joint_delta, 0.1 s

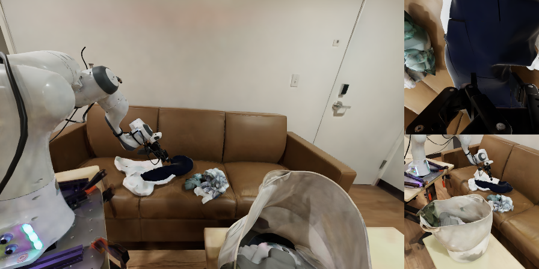R joints 70 80 -27 -74 -18 153 61, 521 487 124, 51 -22 -84, -26 89 -39, 47. Camera 156 -459 722, 53 77 -36, 83 -55 7

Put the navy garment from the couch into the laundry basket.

R493622463659501460546501
